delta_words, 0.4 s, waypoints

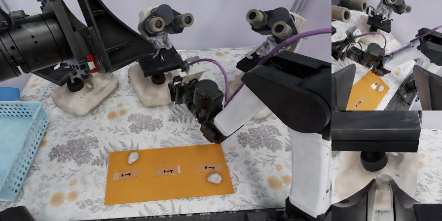R 21 475 485, -44 3 90, 90 7 44, 23. L -58 173 261, 77 10 63, 59 -49 -64, 87. Camera 571, -1 79 61, 100 1 0

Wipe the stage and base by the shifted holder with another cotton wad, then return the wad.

R left 7 away 13 cw 2 close 23 L right 0 tipaway 0 open 1
